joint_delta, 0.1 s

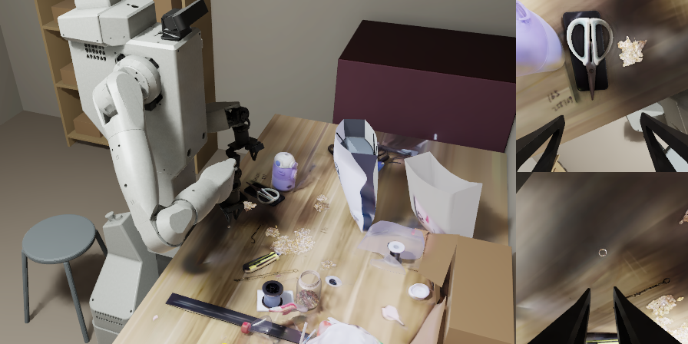R joints -41 -37 93 117 46 -33 80, 264 -7 64, 0 0 -100, 61 79 0, 27. L joints -38 -9 13 -140 -87 49 96, 218 255 140, 15 -8 -99, -46 -89 0, 90. Camera 884 -1454 1347, -28 78 -56, 94 34 0

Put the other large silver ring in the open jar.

R504509506497507497500501 L504500498499498501503501
